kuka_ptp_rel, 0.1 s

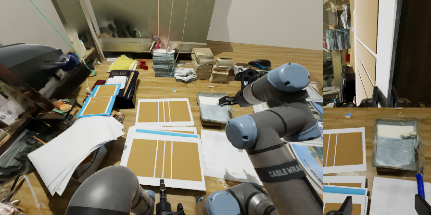R joints -71 -53 -111 -77 81 15, 374 -307 436, 51 1 -86, 2 -100 0, 88. L joints -181 -108 -155 -25 159 -20, 114 7 55, 93 10 -34, -34 -3 -94, 19. Camera -83 -7 894, 68 4 -73, 6 -100 -1

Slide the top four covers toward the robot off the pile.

L: PTP_REL {A1 0.15, A2 -0.65, A3 -0.37, A4 2.00, A5 0.16, A6 0.78}
L: GRIP(41.9)
